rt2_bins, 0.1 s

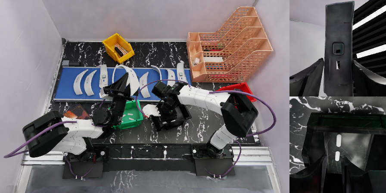R 155 -90 64, -16 24 -96, 94 32 -8, 21. L 226 81 329, 90 -22 38, -14 67 73, 47. Camera -203 36 946, 49 -2 -87, -2 -100 1

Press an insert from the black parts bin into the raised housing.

0 128 128 125 128 128 128 190 128 128 128 128 128 128 247
